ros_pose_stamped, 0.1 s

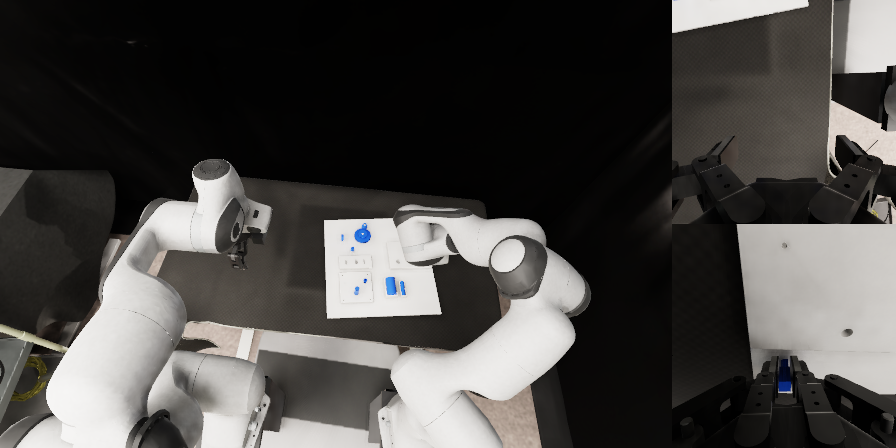R 597 -287 34, 53 12 -84, -22 98 0, 11. L 331 239 311, -2 -3 -100, -100 3 2, 85. Camera -81 -23 1156, 53 4 -85, 10 -100 2
right_pose: {position: {x: 0.5972, y: -0.2871, z: 0.0338}, orientation: {x: -0.104, y: 0.954, z: 0.031, w: 0.280}}
right_gripper: {position: 0.0110}
left_pose: {position: {x: 0.3307, y: 0.2388, z: 0.3112}, orientation: {x: 0.697, y: -0.717, z: 0.002, w: 0.016}}
left_gripper: {position: 0.0850}

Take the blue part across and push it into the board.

right_pose: {position: {x: 0.5972, y: -0.2870, z: 0.0339}, orientation: {x: -0.103, y: 0.954, z: 0.031, w: 0.280}}
right_gripper: {position: 0.0000}
left_pose: {position: {x: 0.3685, y: 0.1972, z: 0.2941}, orientation: {x: 0.662, y: -0.747, z: 0.015, w: 0.050}}
